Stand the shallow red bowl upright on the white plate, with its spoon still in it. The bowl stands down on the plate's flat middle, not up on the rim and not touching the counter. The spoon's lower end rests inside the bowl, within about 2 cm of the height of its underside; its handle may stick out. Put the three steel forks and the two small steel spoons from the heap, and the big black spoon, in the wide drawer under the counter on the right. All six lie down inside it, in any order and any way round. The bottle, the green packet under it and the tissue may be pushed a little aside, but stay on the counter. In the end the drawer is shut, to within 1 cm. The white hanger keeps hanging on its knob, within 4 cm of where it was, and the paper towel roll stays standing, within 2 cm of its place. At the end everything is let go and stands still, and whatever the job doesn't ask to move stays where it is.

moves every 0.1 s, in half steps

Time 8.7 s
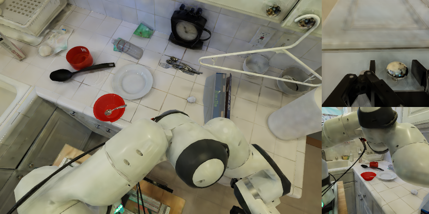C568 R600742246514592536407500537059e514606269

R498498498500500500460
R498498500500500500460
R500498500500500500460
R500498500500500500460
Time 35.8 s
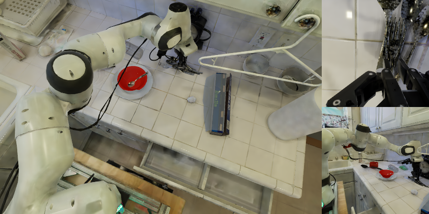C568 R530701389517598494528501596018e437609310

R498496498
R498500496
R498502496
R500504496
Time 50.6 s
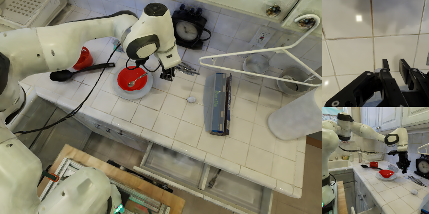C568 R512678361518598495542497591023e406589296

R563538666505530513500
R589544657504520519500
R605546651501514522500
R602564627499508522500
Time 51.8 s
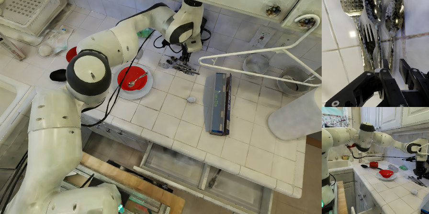C568 R533698395505600499551499586023e449609310

R504502504498504504500
R504502502498504504500
R502502502498504504500
hold
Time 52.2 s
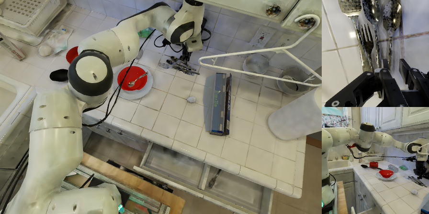C568 R533698396504600499552499586023e450609310

R500504500
R498504500
hold
hold
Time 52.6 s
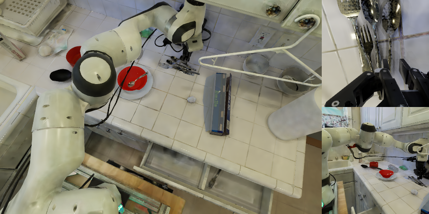C568 R533698396503600498552500585023e452610310

hold
hold
R500498496
R500498496
R500498496
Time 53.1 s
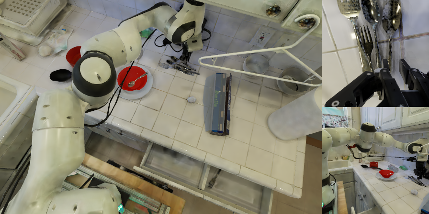C568 R533699396503600498552500585023e452610310

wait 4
R498504500
R498510500
R498514500
R500518502500498500500
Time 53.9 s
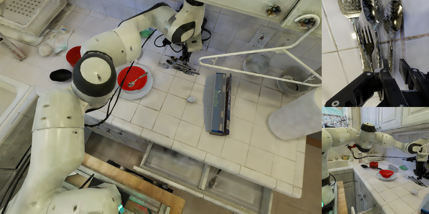C568 R533699396503600497552501585023e452610310

R502522502
R504522502
R506516505
R507512505
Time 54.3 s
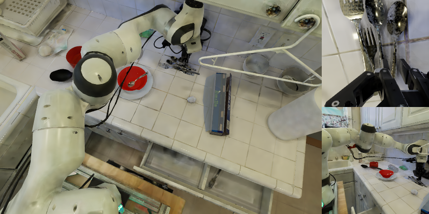C568 R532701395502600496552502585023e452611310

R509508507
R509506509
R509506509
R509506509
R509506509
R507504507
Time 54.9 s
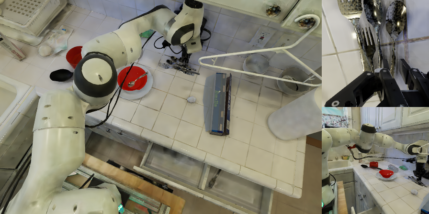C568 R533702396503600497552501586023e452611310

R506504505
R502502502
hold
hold
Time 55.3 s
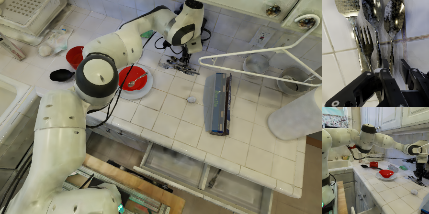C568 R533702396504600497551501586023e453612310

R498500502502500502478
R498500502502500502478
R498500502502500502481
R498498502502498500492
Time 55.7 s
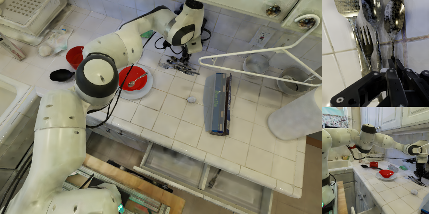C568 R533702396503600497552501586007e453612310

R498498502502498500493
R498498500500498500493
R498498498500498500493
hold
hold
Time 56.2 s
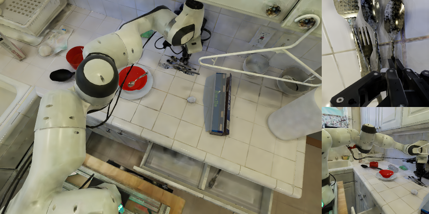C568 R533702396503600498551500586007e453612310

hold
hold
R498478498
R498458498
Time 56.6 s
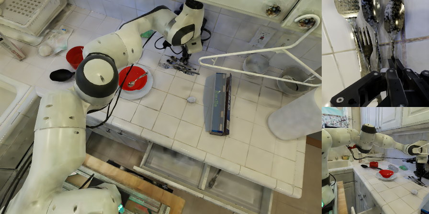C568 R533702396504600498551500586007e453611310

R494434495
R489416493
R474402481
R463394472
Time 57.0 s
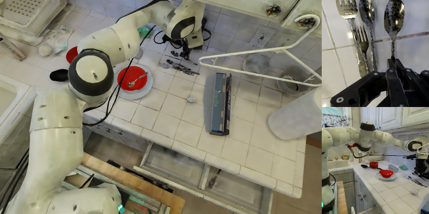C568 R533692398505600500550498586007e450607310

R467422470496502504493
R475450469494502503493
R487478470494502503493
R497492471492502503493
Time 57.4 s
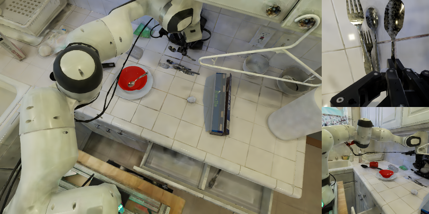C568 R529684398504600501551497586007e446602309

R499496472492502501493
R499494476494502501493
R498492484
R495490491
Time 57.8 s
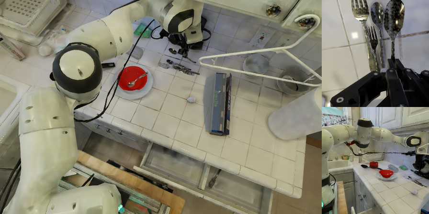C568 R530685395503600498551500586007e446602309

R494490495
R496492500
hold
hold
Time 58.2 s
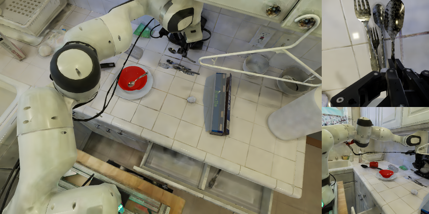C568 R529683394503600498551500586007e445601309

hold
R502504500
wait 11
R479498471501498488493
R471494458502498484493
R445486421505498474493
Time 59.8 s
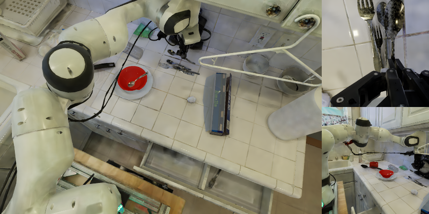C568 R527684392507600498551498586007e438600309

R448480426507500477493
R436472392507498475493
R429466363509496475493
R435462333508490481493
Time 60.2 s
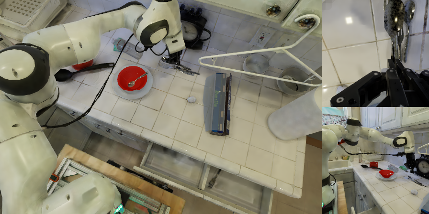C568 R519682379522598498548491587007e415597303

R439462312505486489493
R457464300498482500493
R475468298495482506493
R501476303490482513493
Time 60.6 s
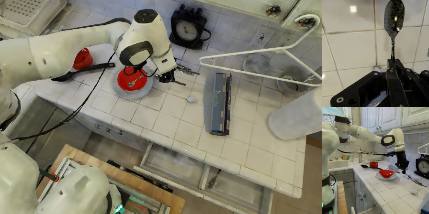C568 R513677351527596496540493592007e397591291

R520482309488482517493
R537486315486484518493
R545488320486484518493
R552488327488486519493
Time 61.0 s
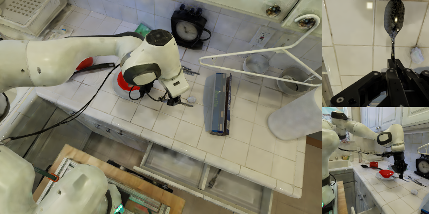C568 R519675323522597489533504594007e397585289

R560490332492488519493
R569494337496492520493
R579494342500494520493
R584496345502496518493
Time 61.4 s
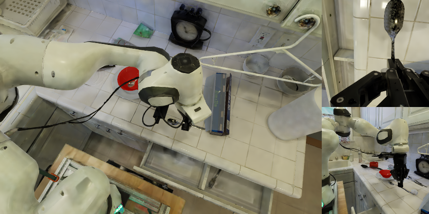C568 R528675301516597484529511595007e404580292

R590494349504496517493
R592496352504494517493
R593496354504494515493
R599502360508494517493
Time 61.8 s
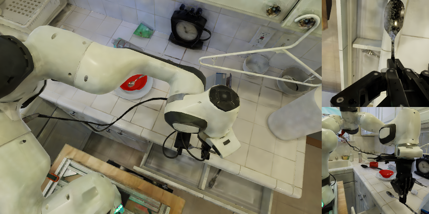C568 R543675273507598483526515595007e426575298

R607508371510494517493
R620522387516494520493
R631534398520494520493
R637542409524494523493
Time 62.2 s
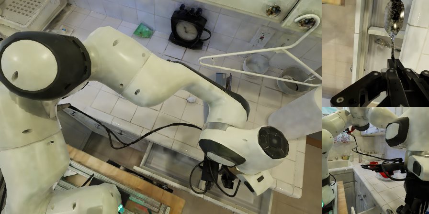C568 R559678253498599487523513596007e454572297

R643544416525494525493
R644544420527494525493
R646544420525494525493
R622566438526494517493
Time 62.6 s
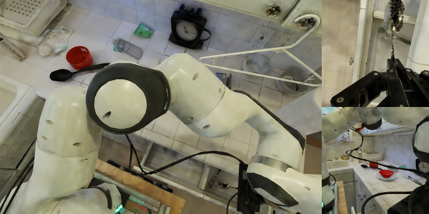C568 R578686239487599500521503598007e485574286

R598590451525492511493
R565616477526494505494
R546634499528494499494
R533636514533490492494
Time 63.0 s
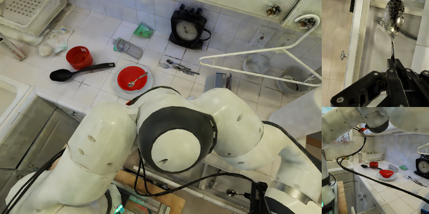C568 R586701234484598515519488598007e503582274

R530630518538486486494
R528608519539478478494
R528586519537474472494
R524562523534468466494
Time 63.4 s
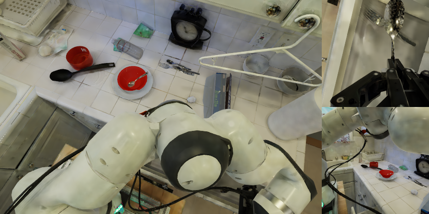C568 R587718238488594533506468595007e510589269

R517548526530464463494
R509538529527462461494
R501536530523460460494
R491536529518460462494
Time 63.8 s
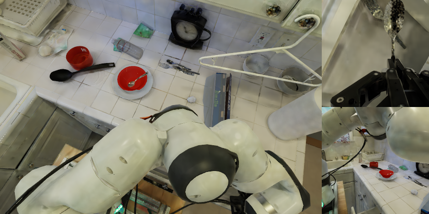C568 R587724244496589545480455587007e512590265

R485536528517458462494
R477542528510460465494
R473548525508460469494
R472556517500472482494
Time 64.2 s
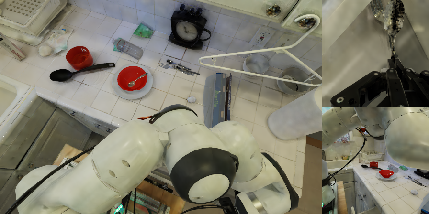C568 R583730249498586551455454576007e513591266

R475562507495482493494
R482560498490492501494
R489556495489496505494
R499544494489498505494
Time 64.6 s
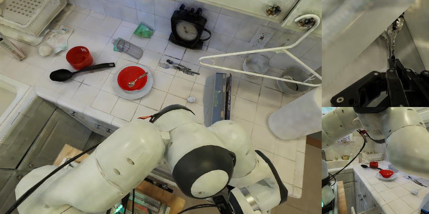C568 R578737251494587549450455574007e513595267

R503536492490500503494
R507524491492502503494
R509516489492502501494
R511512489494504501494
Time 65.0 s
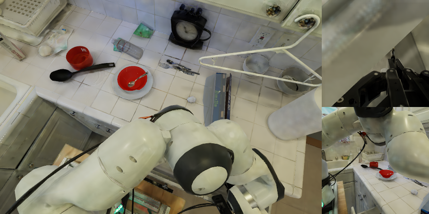C568 R577740251493587548450455574007e513597268

R511510489494504501494
R511510489494504501494
R509510489494504501494
R507510491494504501494
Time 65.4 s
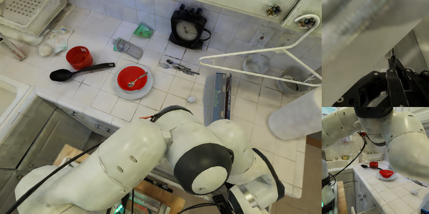C568 R578740251493588547450456575007e513598268

R505508493
R502504496
hold
hold
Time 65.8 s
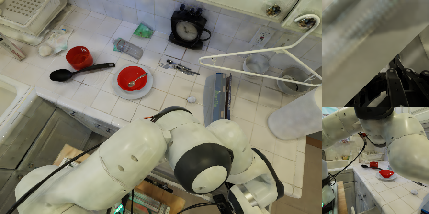C568 R579741250493589546451457576007e513599268

hold
hold
R498498500500500500514
R498498500500500500510
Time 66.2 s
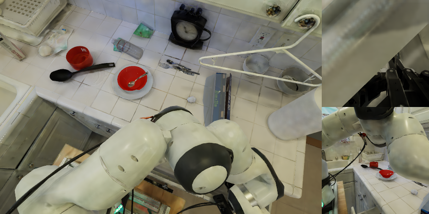C568 R579741250493589545451457576012e513599268

R498496500500500500509
hold
R493466487485504504500
R487434476471508507500
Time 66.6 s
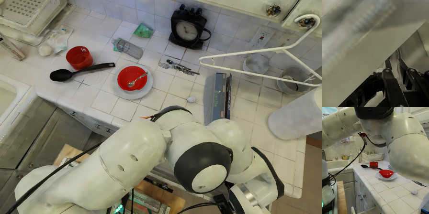C568 R579740248492590542452460578016e512598270

R477390473457510507500
R466358480451512506500
R453330491449512506500
R442316495449512504500
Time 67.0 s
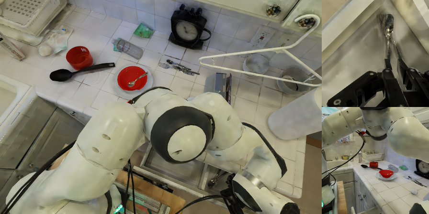C568 R578721244490598516456481588016e500588281

R432312498451512502500
R424316499454512501500
R406338525460518497500
R393360552464522494500
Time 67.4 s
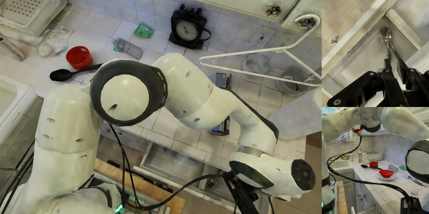C568 R572693246492599489461507592016e477576292

R377398586475528489500
R367426609483530486500
R361450621490530483500
R363460619492530483500
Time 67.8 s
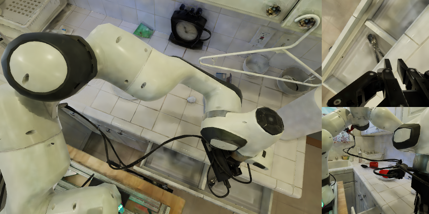C568 R556680266499598481475519595016e448571297

R370472616496530483500
R378480613498530482500
R382492613504530482500
R386500618508530483500
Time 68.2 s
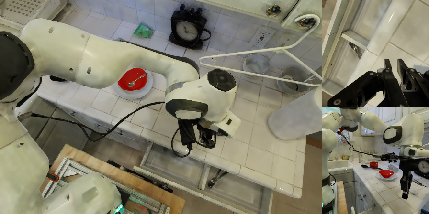C568 R539676288508598480489521597016e422572295

R389508622512528483500
R393512625512528485500
R404514630514530487500
R414516637513530489500
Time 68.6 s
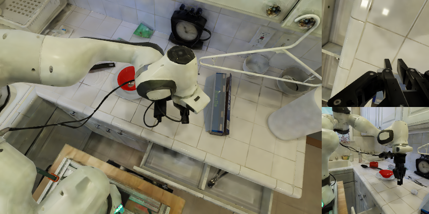C568 R523676310515598485504515599016e404576289

R432520649513532491500
R445522659513532493500
R465526665512534497500
R477526668512536501500
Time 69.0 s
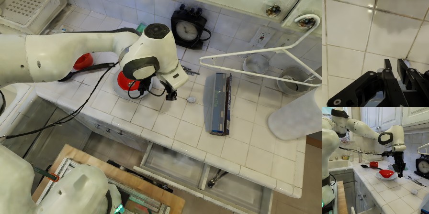C568 R514677336520597490519506598016e398582289

R488528672511536505500
R496530675511536507500
R512534679509532507500
R522538680507528507500
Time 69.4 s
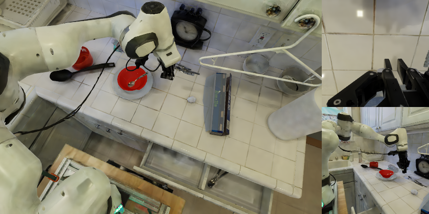C568 R512678362520598493535499594016e405589296

R540546678503520508500
R554554673501514510500
R561574648497508510500
R560590624495504509500
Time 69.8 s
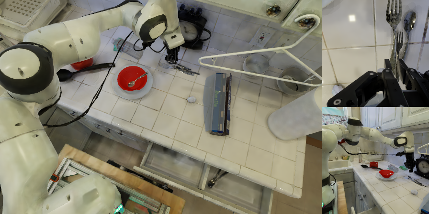C568 R518684387519598495541497591016e421599306

R545594582495502507500
R526592551495502507500
R509572527495502507500
R496550518497500508500
